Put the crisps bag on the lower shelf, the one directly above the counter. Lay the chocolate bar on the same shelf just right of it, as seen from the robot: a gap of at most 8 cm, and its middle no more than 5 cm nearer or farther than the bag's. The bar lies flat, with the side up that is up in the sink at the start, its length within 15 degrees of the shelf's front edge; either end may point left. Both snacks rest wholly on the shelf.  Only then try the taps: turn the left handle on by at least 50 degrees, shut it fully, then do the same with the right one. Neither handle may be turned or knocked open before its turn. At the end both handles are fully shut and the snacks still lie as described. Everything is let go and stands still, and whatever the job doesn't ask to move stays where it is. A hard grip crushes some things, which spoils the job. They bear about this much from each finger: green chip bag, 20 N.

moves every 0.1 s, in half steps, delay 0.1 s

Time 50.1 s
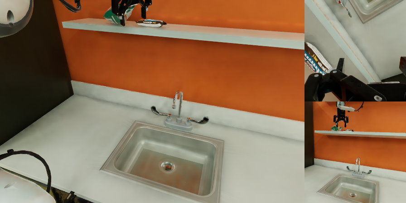C532 R483536443502597526418516445088e437501319

R481590453504586504500
R495594478508586503500
R504594494510586503500
R510592501512586503500
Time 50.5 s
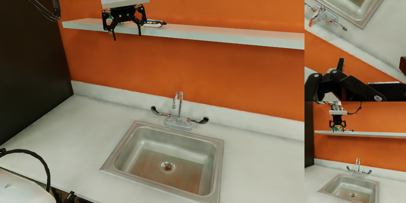C532 R479550437508596525402512485088e432499308

R514588503512586503500
R516584505514586503500
R516582507514586503500
R516580507514586505500
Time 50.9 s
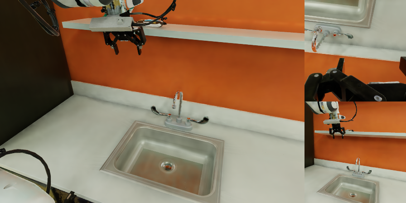C532 R479565439514595526405506529088e431499307

R517580511514586505500
R519582515514586505500
R521584521514584505500
R522586525514584505500
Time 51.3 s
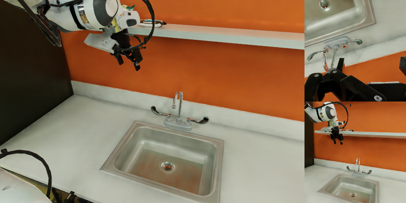C532 R480580439522594525430497571088e431499310

R524592533514584503500
R525600541516584501500
R532616562520576497500
R537632580521568491500
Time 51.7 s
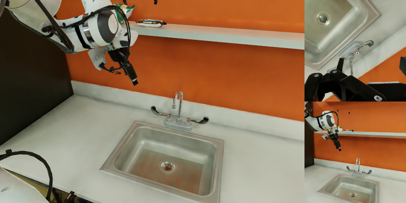C532 R481593441529593522460491591088e433500316

R544640597521554487500
R547642609521544483500
R550634621521534479500
R552628629521530477500
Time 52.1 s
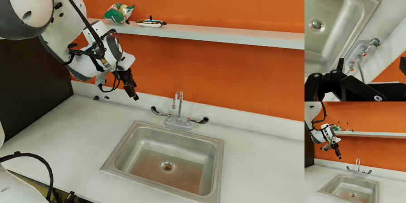C532 R485614449540589522486483597088e440505330

R560618618517522481500
R567610608513516485500
R576596591509508487500
R581586579505504490500
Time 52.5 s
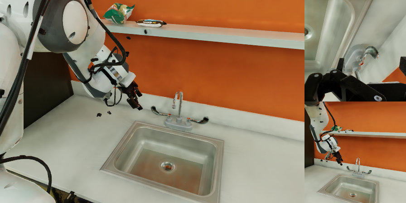C532 R490633460548585523495477597088e445515347

R576576567503502492500
R568568560503502492500
R559560552503500492500
R555556549503500492500
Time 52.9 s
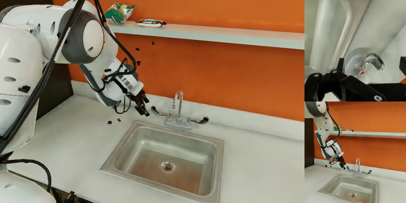C532 R499646465549584522496477597088e450524357

R543536541503500492500
R532520538503500492500
R524506535503500492500
R520498533503500492500
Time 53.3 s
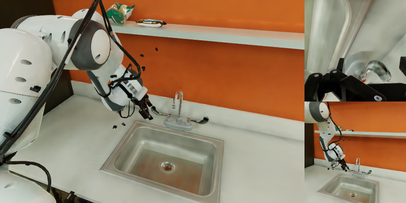C532 R502651466549584522496477597088e451528360

R520496531503500492500
R518500525504500494500
R513502517
R509502509
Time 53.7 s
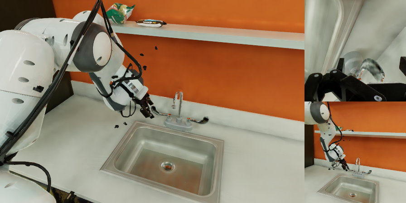C532 R504651469551583524495475597088e452530361

R504500504
hold
R500496496
R500496494
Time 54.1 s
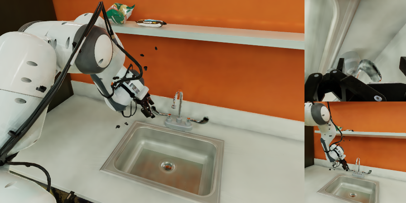C532 R504651471551582524495475597088e452531362

R500496494
R500498494
R500498494
R500498494
R500498494
R500498494
R499496478492490497462
R498496462486480493462
R498496440477466489464
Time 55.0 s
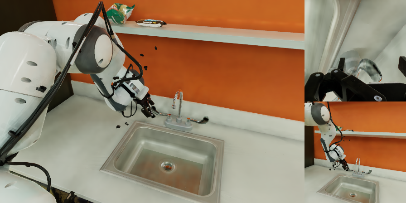C532 R505651470552582524492477597076e452531362

R499494422471458488474
R505492416467450488483
R509490413467448490493
R521492415467446492500
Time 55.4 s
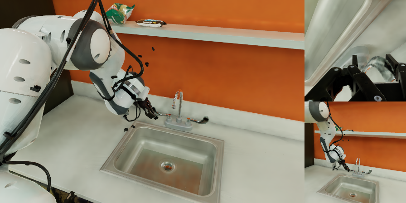C532 R506651462555581522474491596050e452528359

R529494416467446492500
R539496425468446494500
R544496433468446494500
R537496448474454496500
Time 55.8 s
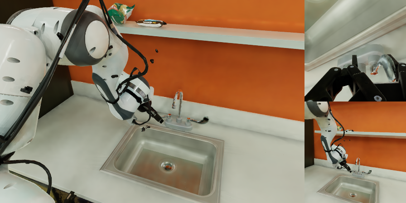C532 R513651451555581522449511585050e453524355

R529496458478462497500
R514496473486474499500
R501496482492482501500
R495498488496488502500
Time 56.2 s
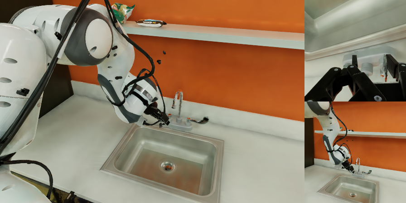C532 R518651447554581522439521576050e455523353

R493498488498492504500
R493496490500492504500
R493496490500494504500
R494496492500494504500
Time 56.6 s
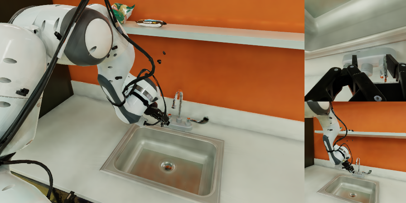C532 R517651446554581522437521575050e455522352

R496496494
R498498498
hold
hold
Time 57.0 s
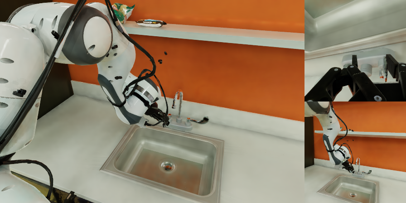C532 R517650446552582523435520574050e456522351

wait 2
R487502511506512504500
R473502520512522507500
R458502533523536511500
R449500543527546512500
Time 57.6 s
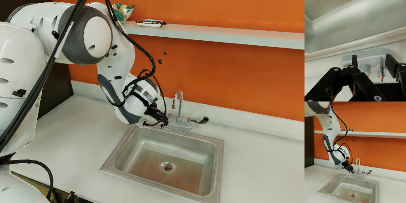C532 R514650447551582525439514578050e455521351

R449500555529552512500
R454500565531556512500
R465502576531558512500
R475508582533558512500
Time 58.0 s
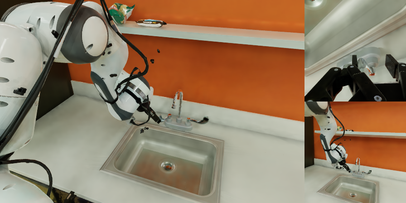C532 R506649453550583525459497591050e452522353

R486512589531558512500
R496516594531558512500
R504518592527548510500
R508520590521538509500
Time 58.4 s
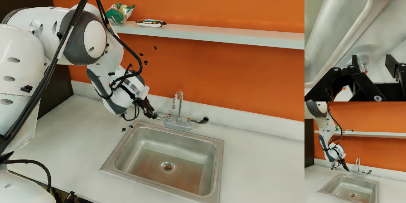C532 R504648463551583525484481597050e451525357

R511520575512526505500
R510520563506518502500
R509520550504512500500
R507518540502510500500
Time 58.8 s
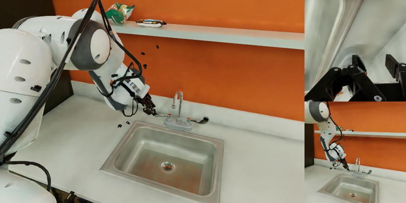C532 R505648469551582525491476597050e451529360

R504518532502510500500
R502516526500508500500
R499516522500508500500
R499516520500508500500
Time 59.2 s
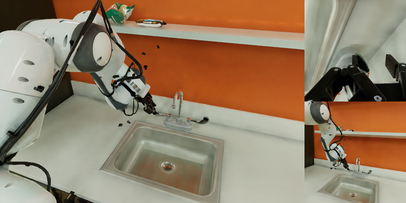C532 R506649471551582526492475596050e452530361

R499516520500508500500
R499516520500508500500
R497516518500506498500
R497512516
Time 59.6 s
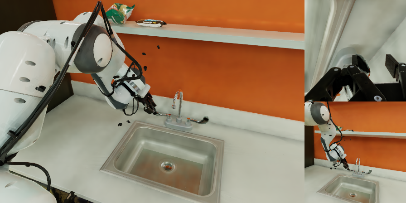C532 R506650472551582524494475597050e452532363

R499508510
R502502506
R504496500
R504494498
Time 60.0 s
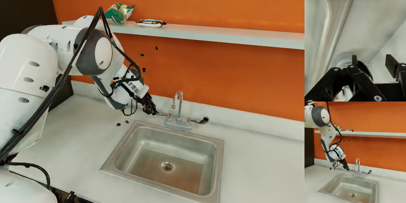C532 R505651474552582523495475597051e451534364

R504494498
R504494498
R504494498
R502494498
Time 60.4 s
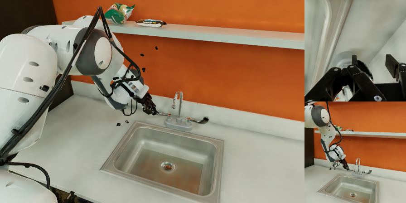C532 R505651474552582523496475597051e451534364

R502494500
R500494500
R498496500
R484470493500498502537
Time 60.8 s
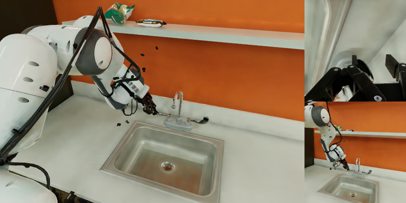C532 R506651473552582523496475597051e451533364

R467446486500498502537
R446416465498494502535
R428402438492490502526
R431430386478470507518
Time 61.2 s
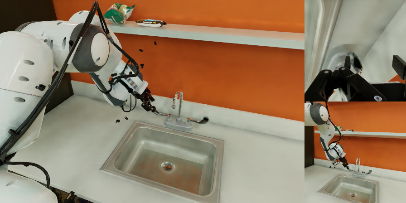C532 R502642475552581527493473596079e449528360

R444462341467450510509
R460494310459436513500
R469512300459428517500
R471518297459426519500
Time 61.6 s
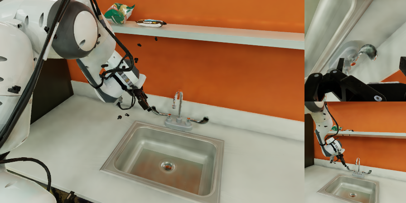C532 R498637460545586526472486595088e448518350

R468516304459424517500
R464516314463420514500
R463518322467418510500
R466526334474416508500
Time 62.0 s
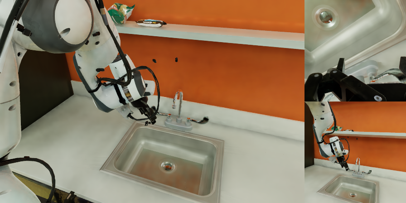C532 R497641433527594521436502576088e451510335

R472532343480414503500
R477542359490414501500
R482548375496416498500
R484536407498438498500
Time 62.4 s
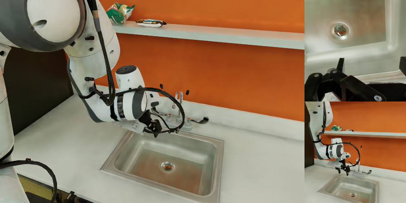C532 R496646417517596522412504547088e452506328

R491536420502438498500
R498538430504430496500
R523534444508422496500
R549530457512418495500
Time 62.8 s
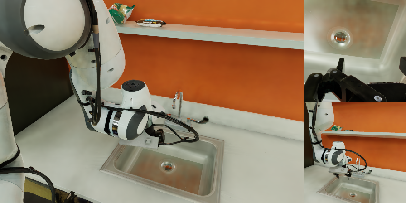C532 R498652404509596527401507510088e459507321

R586506497516424495500
R610484535520428493500
R625462568520438493500
R628450586518446493500
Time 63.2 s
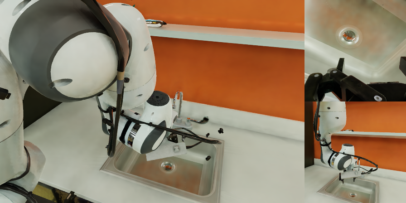C532 R511653401504594533403511480088e472511311

R628444592518450495500
R628442592518452493500
R630442590516454493500
R632442588516454493500
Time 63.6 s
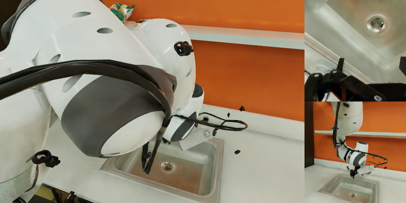C532 R531645412500591541411518459088e485520304

R634444586516454495500
R636442586516454493500
R638446588518456493500
R638448592516456493500
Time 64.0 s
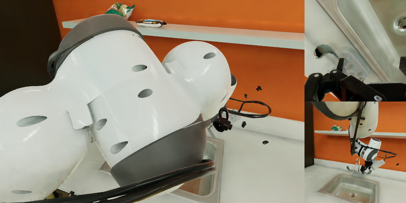C532 R554635424495588547424527441088e496533304

R610484597514462495500
R586516601512470497500
R548556593508480498500
R523582583504488500500
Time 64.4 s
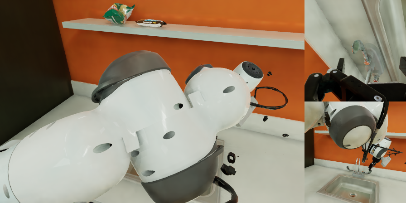C532 R567633436489585551434533432088e503547311

R506586566500492498500
R503578552
R507562540
R508550536
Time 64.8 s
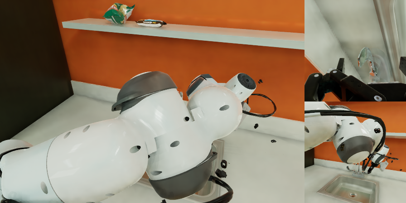C532 R565647444486585551436531430088e505557319

R512528525
R515512517
R517500511
R516494507
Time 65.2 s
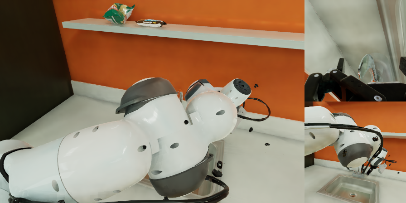C532 R565651447486585551436531430088e506561322

R514494505
R512496505
R508498505
R506500506
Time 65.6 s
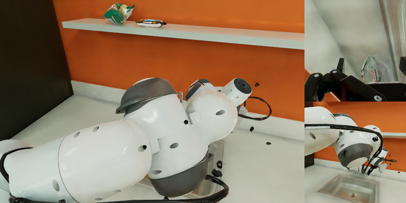C532 R566650447488585551437533430088e506561322

R502502504
hold
hold
hold
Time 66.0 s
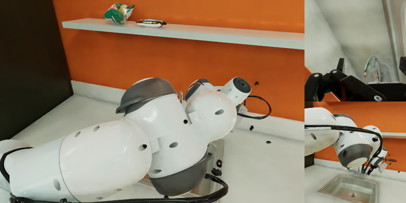C532 R566651448488585551437533430088e506561323

hold
hold
hold
R491498487499512508462
R480498475497522514462
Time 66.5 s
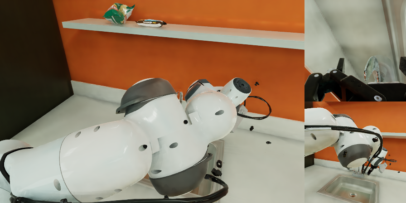C532 R567651447488585551437533430086e506561322

R465498460496538524465
R446498445492546531474
R430494434490552537483
R419490429488554537493
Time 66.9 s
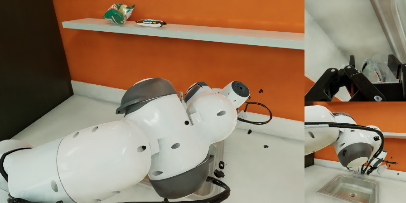C532 R564652445489584553421525444050e506559320

R410488432486556539500
R398490436484556539500
R392492447484556539500
R391494455484554537500
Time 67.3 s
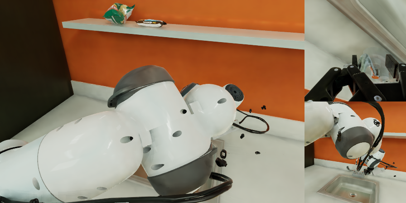C532 R557651442489583554407510464050e504551317

R403494460486548531500
R418494463486540527500
R440496466487526519500
R458496469489516511500
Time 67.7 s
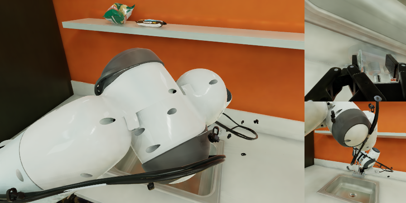C532 R547651440488583554401496484050e501544316

R470496472492510506500
R476496473494508504500
R476498475494506504500
R476498475494506504500
